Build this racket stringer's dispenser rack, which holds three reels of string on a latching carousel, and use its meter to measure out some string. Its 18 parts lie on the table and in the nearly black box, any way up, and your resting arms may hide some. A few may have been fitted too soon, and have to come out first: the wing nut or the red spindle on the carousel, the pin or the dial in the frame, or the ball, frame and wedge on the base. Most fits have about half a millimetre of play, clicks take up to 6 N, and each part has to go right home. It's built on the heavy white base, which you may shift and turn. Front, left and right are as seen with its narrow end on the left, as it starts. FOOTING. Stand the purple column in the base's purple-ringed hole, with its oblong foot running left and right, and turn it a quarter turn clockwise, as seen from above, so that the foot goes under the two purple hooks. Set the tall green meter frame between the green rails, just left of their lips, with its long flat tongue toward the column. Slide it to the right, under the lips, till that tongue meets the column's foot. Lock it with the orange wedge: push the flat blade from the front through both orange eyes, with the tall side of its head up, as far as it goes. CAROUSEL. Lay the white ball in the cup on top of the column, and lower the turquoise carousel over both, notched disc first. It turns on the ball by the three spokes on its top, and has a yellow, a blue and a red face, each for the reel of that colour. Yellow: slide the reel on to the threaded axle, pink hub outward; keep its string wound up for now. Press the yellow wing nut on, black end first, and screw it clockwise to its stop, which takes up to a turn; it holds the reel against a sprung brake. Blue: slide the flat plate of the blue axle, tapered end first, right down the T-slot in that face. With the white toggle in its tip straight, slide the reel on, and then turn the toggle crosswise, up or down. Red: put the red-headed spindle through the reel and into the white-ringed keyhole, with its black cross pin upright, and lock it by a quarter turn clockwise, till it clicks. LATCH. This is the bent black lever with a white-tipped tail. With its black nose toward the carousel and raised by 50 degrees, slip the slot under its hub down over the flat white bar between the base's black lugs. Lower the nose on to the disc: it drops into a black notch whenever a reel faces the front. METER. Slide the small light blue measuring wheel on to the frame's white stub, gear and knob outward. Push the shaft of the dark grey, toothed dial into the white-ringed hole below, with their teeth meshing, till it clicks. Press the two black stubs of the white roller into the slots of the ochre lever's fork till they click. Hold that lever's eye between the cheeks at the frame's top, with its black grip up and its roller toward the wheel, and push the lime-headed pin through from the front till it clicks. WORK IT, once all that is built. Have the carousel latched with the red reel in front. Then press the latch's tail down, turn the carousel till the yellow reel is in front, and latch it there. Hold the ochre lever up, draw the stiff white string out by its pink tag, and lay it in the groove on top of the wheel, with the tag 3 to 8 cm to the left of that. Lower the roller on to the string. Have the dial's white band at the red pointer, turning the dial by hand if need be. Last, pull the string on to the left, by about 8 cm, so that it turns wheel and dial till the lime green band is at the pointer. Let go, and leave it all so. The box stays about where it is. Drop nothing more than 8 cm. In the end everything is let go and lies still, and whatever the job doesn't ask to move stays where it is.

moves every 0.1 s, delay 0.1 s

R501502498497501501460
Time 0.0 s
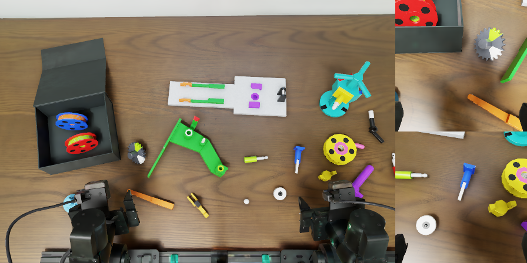C570 R568696281491567574599497515092 L445697281492566575599495515092

R501503496493503502460
R503501496490504502479
R505495497489506502500
R507486499490508503500
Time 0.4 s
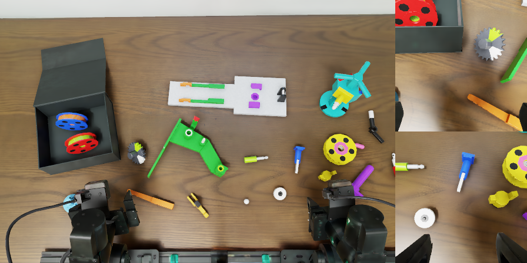C570 R569698280493573568599499512051 L445697281492566575599495515092

R509483500490510503500
R512481503488512504500
R513479506486514504500
R515480509485515505500
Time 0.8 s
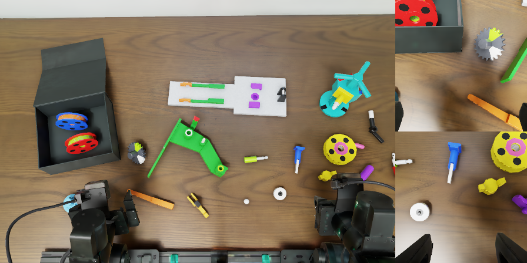C570 R573694280498582557600502501051 L445697281492566575599495515092

R516481512485516505500
R519483514485517505500
R520485517486516505500
R523489519486516505500
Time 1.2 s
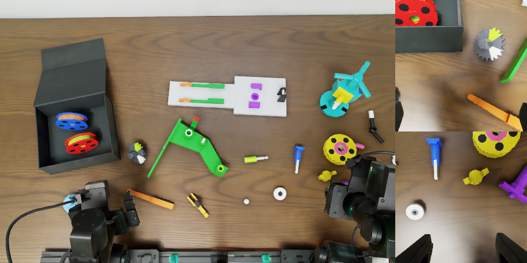C570 R577690282501591541599505486051 L445697281492566575599495515092

R524491520486516505500
R526496521486516505500
R528498521486516505500
R530503520486515505500
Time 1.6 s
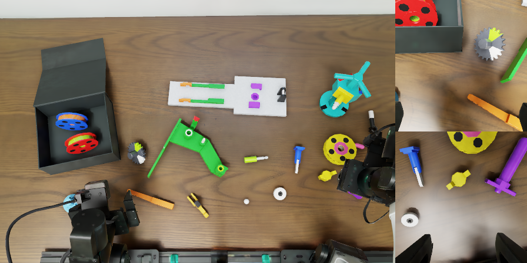C570 R586690289500598519594506467051 L445697281492566575599495515092

R531506521487515505500
R533511519487515506500
R535514517486516506500
R535519513486516507500
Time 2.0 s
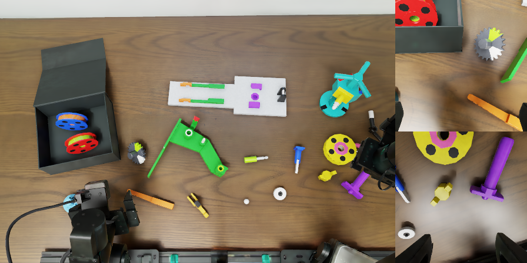C570 R594693296496600504588506453051 L445697281492566575599495515092

R535522512486516507500
R525515508490512505500
R521517505492510505500
R519518504493509504500
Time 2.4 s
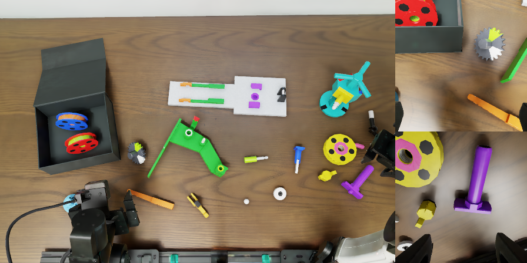C570 R605702299486598487579504439051 L445697281492566575599495515092

R520522503493510504500
R516519502494508504500
R511515502497506502500
R507513502499504500500
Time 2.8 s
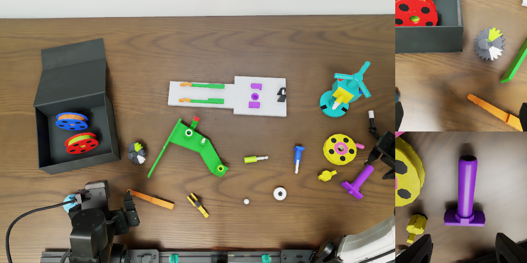C570 R609708299480596481574502433051 L445697281492566575599495515092

R504512501
R501513498
R499514495497502502500
R498515493497502502500
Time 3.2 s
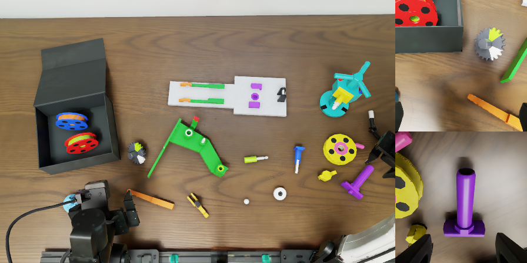C570 R611711300481596482573502431051 L445697281492566575599495515092

R498515494497502502500
R497514493497503502500
R498511494497503502500
R498508494497502502500
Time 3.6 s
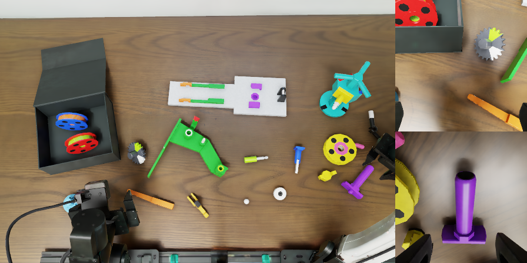C570 R610714299480596481572502431051 L445697281492566575599495515092

R499506495498502502500
R499506495498502501500
R499506495498502501500
R499505495498502501500
R500504496
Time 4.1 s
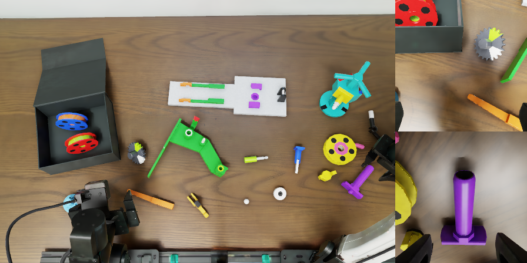C570 R610715299479596481572501431051 L445697281492566575599495515092

R500503498
R500502499
hold
hold
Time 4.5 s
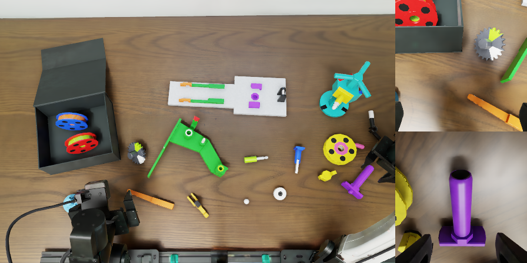C570 R610716298479596480571501430051 L445697281492566575599495515092

hold
R497508498499499500495
R494515497499499499495
R491518495
R493511496
R494508498
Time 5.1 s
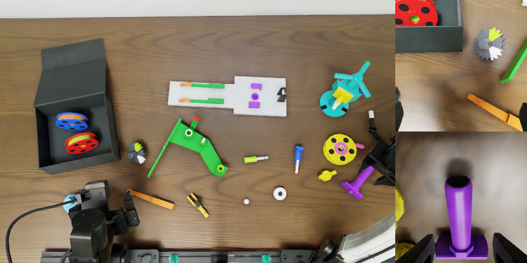C570 R609720297479596480570501429046 L445697281492566575599495515092

R495508500
R495509500
R495506500
R495505500
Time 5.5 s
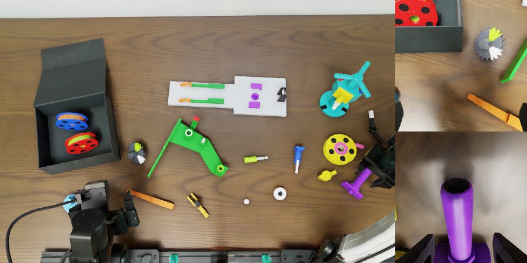C570 R609723296479596480570501429046 L445697281492566575599495515092

R495506500
R495507500
R495508500
R496505501
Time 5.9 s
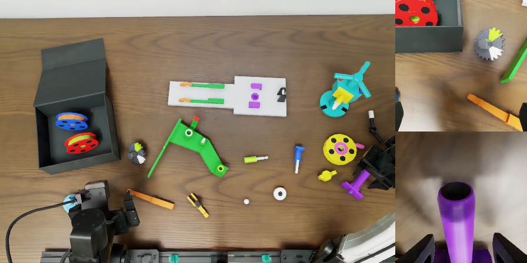C570 R608725295479596480570500429046 L445697281492566575599495515092

R496502501
R497500502
R497499502
R497499502
R497499502
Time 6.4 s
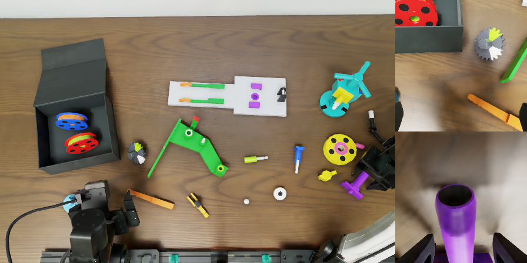C570 R607726295479596479570500429046 L445697281492566575599495515092

R498499502
hold
hold
hold
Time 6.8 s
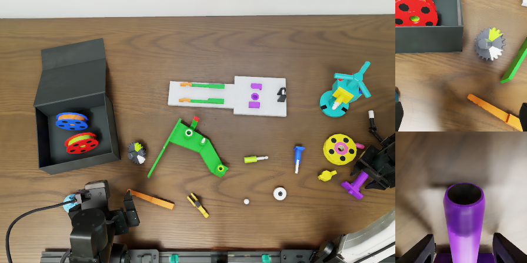C570 R607726295479595479571500429046 L445697281492566575599495515092

R501500501500500500460
R501500501500500500460
R501500501500500500477
R501500501500500500481
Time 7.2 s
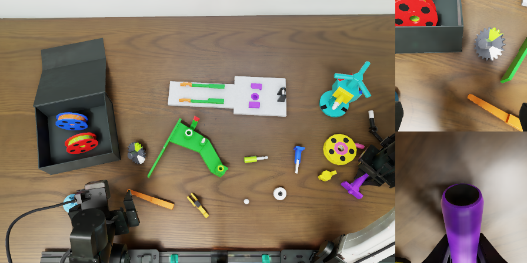C570 R607726295479595479571500430020 L445697281492566575599495515092

R501500501501500500481
R501500501501500500481
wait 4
R505482506503500498490
R508464512505500496490
R507448524507499495490
R505438535509498493490
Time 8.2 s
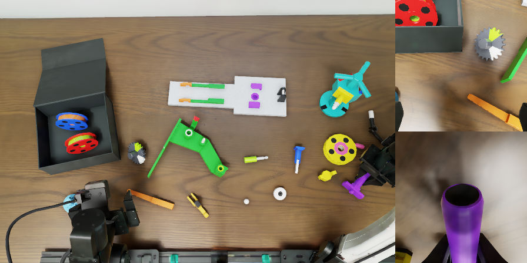C570 R606724295478595478571500429020 L445697281492566575599495515092

R497439536511494489490
R491443531512492485490
R486459518513490484490
R485473508513489484490
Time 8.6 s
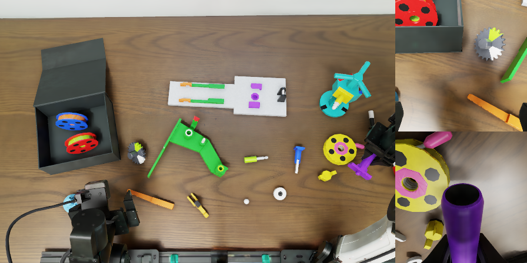C570 R604706306488598487577501436020 L445697281492566575599495515092

R486485500513489484490
R486492496512489485490
R488492500513489485490
R489492503514489484490
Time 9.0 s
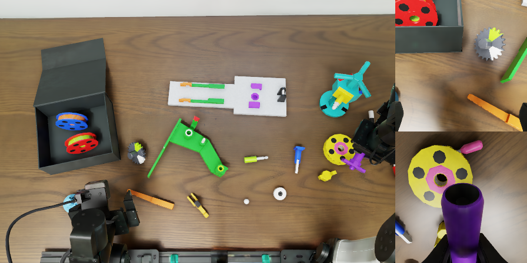C570 R598701309503600503585499447020 L445697281492566575599495515092

R487493508514489485490
R486495510514489486490
R484495514514490487490
R482494515514490487490
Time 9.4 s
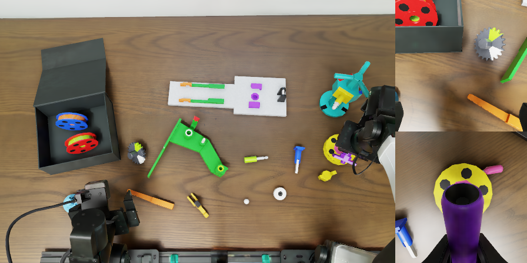C570 R593701313514597520590496457020 L445697281492566575599495515092

R479492519515491488490
R477491522516492488490
R476488524517493490490
R476486523517495491490
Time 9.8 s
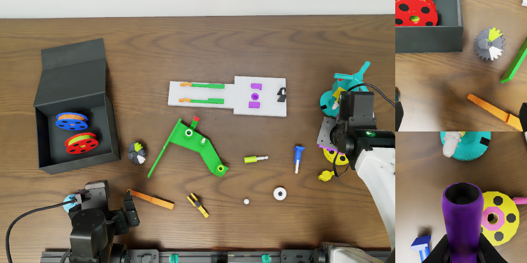C570 R584700321519590540595494470020 L445697281492566575599495515092

R485487516514498493490
R485486517514499494490
R483485520516498494490
R482485520515498495490
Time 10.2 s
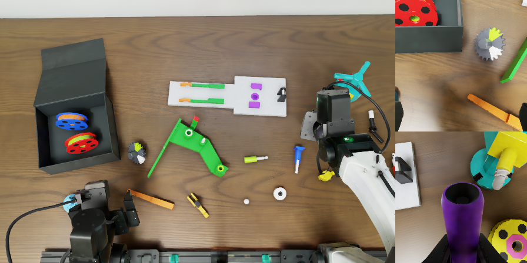C570 R575697330520581556597493477020 L445697281492566575599495515092

R482489519513498496490
R481491521513498496490
R480493521512498497490
R480495521511498497490
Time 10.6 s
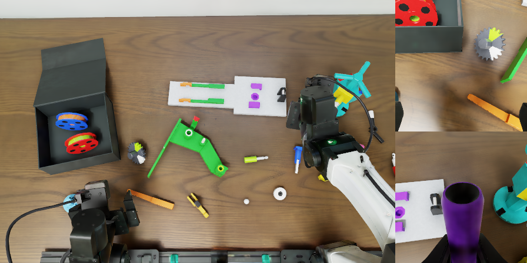C570 R565691340516566574598495483020 L445697281492566575599495515092

R479494523512498497490
R479494524512498497490
R478494525513498497490
R476494527514498497490
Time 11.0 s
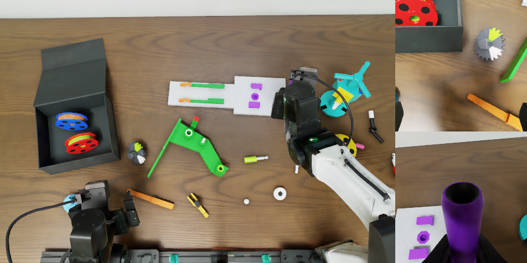C570 R555689349511554584599499487020 L445697281492566575599495515092

R477493526513498497490
R476501524513498497490
R474504525515499498490
R478506520512499498490
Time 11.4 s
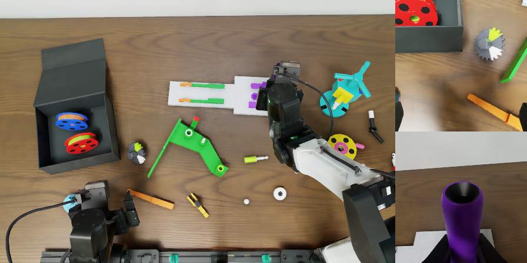C570 R546690358507539592600501492020 L445697281492566575599495515092

R486518511508500498490
R492519507507501499490
R495524502505501498490
R497528497502501497490
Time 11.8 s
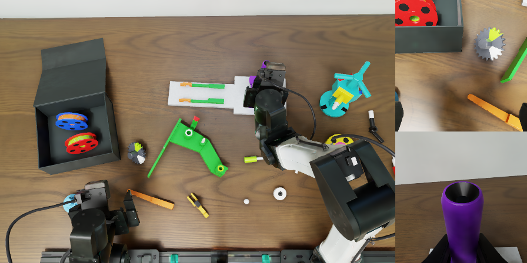C570 R539695362504528596600504495020 L445697281492566575599495515092

R500525495500502497490
R502520495499502497490
R503515495500502498490
R503512496
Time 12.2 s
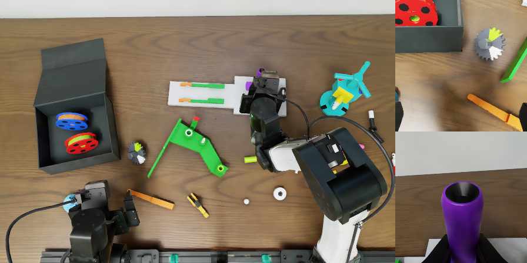C570 R538702362503527596600503496020 L445697281492566575599495515092

R503512496
R503512496499502498490
R503511496
R503510496
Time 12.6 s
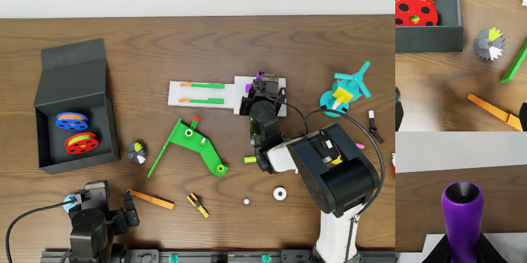C570 R539706362504526596600503495020 L445697281492566575599495515092

R503508496
R502505496
R502502497
R502501497
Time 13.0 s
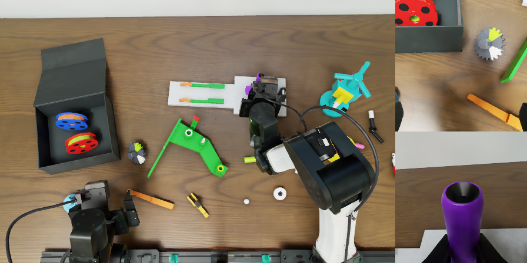C570 R539708361504527596600503495020 L445697281492566575599495515092

R502501497
R503501497
R502501498
R502501499
hold
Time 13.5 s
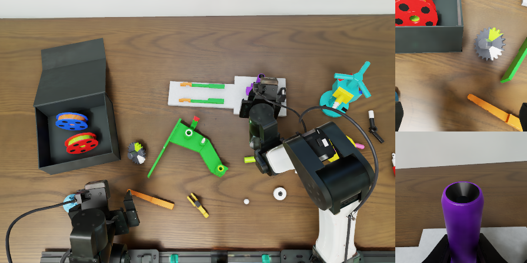C570 R539708361505527596600502494020 L445697281492566575599495515092

hold
hold
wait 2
R499503499
R499506499499501500490
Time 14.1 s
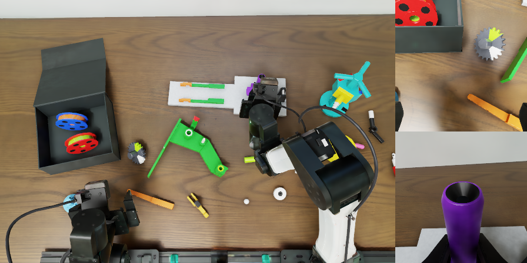C570 R539708361506526596600501494020 L445697281492566575599495515092

R500506498
R500506499
R501507499
R501507499
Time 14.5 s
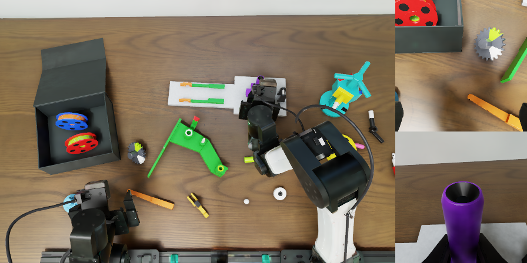C570 R539710360506527596600501493020 L445697281492566575599495515092

R500504499
hold
hold
hold
